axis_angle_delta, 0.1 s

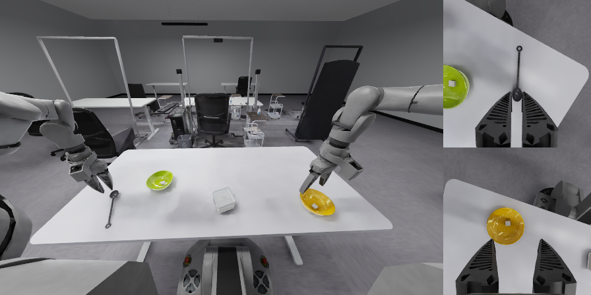R 279 -402 134, 0 0 -100, -36 93 0, 119. L 294 615 93, 0 0 -100, -50 87 0, 28. Base. Camera -115 27 616, 84 1 -55, 1 -100 0

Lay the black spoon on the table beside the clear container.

right position: -0.1 0.0 0.0; gripper: 12.0
left position: -0.8 -0.2 -0.6; rotation: 0.27 0.82 -0.50 1.1; gripper: 2.8
base: 0.0 0.0 0.0
